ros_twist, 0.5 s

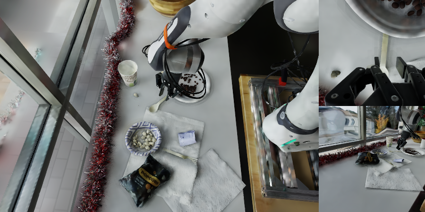R 467 -138 43, 20 27 -94, -79 61 1, 36. Camera 451 331 851, 4 -46 -89, -100 -9 0

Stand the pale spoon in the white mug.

twist: {linear: {x: 0.003, y: 0.004, z: -0.029}, angular: {x: 0.00, y: 0.00, z: 0.00}}
gripper: {position: 0.036}
